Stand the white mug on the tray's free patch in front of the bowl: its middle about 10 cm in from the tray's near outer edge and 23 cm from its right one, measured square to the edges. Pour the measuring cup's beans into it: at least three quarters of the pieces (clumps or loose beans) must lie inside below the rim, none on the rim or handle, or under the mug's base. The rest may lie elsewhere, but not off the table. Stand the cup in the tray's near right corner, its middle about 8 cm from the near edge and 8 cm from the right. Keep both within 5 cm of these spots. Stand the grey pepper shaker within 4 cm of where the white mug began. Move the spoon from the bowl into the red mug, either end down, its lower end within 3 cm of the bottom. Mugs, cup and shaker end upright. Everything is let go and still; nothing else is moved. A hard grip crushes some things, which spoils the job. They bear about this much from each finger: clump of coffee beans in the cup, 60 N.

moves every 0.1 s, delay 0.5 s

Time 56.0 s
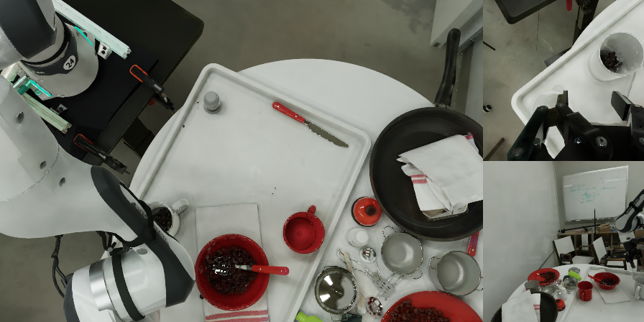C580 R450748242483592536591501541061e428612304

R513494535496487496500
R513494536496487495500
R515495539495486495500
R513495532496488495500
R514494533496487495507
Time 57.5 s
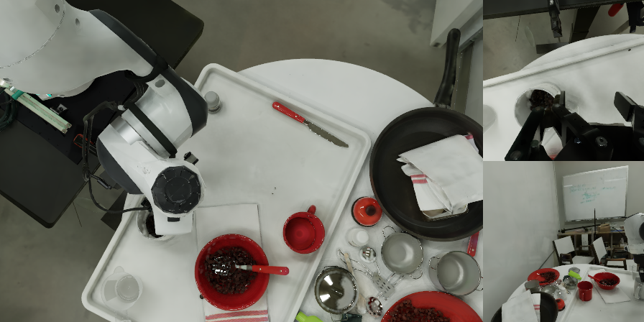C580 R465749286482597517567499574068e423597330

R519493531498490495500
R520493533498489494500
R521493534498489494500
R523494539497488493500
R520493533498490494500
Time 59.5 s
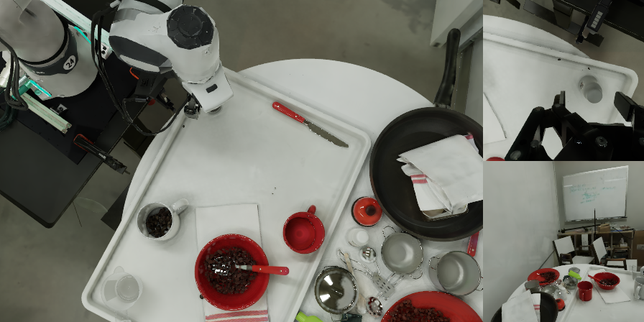C580 R481754332497600501523500597068e423594346

R513503504
R512502501
R512500499
R511500499
R510500499
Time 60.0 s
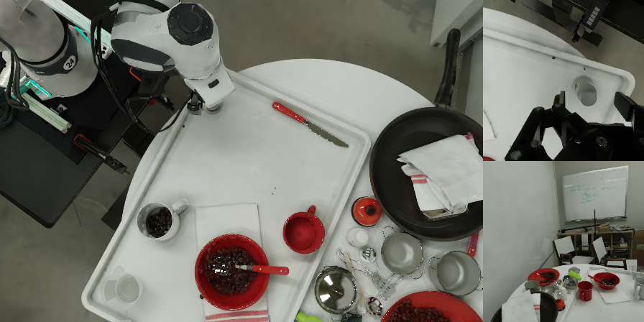C580 R482757335499600501518500598068e427595344

R506501499
R502501500
hold
hold
hold
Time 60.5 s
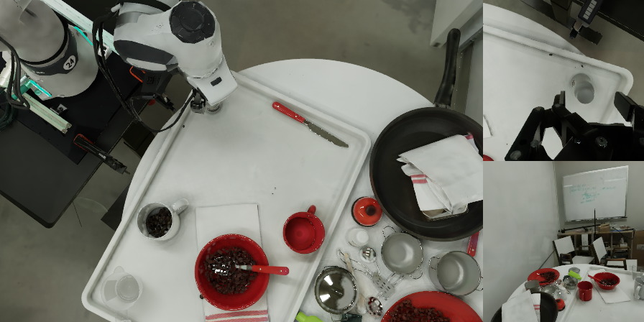C580 R484757335500600501518499598068e429596343

hold
hold
hold
hold
hold
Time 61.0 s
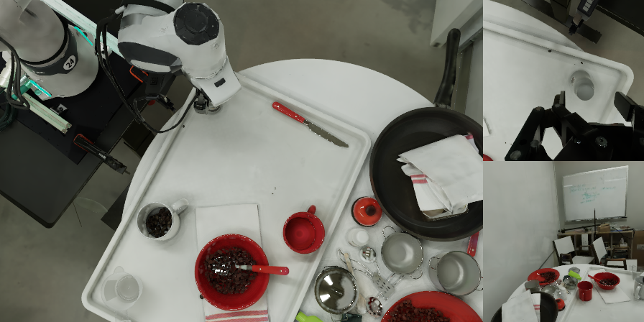C580 R485758335500600501518499598068e430597342

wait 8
R500509499
R499517499
R499523499
R501527501
R503525502
R505523502
R506521502
R507519501
R506519501
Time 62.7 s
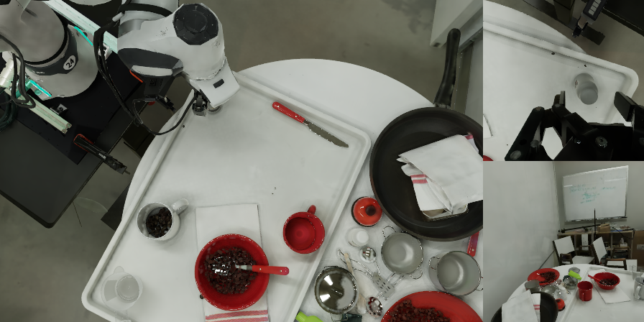C580 R484760334499600499517501598068e432597341

R506516501
R505516501
R505516501
R505514501
R504512500
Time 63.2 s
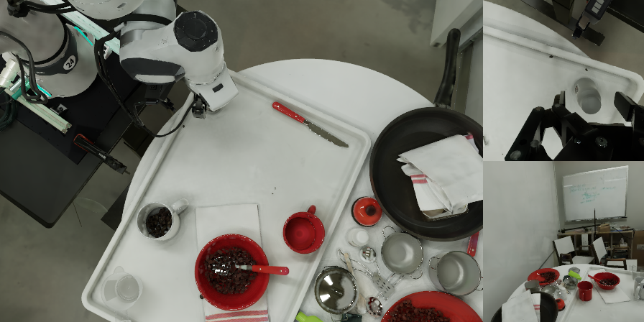C580 R484765335499600500518500598068e438600339

R504510500
R504509500
R504508500
R504508500
R503508500501500499460
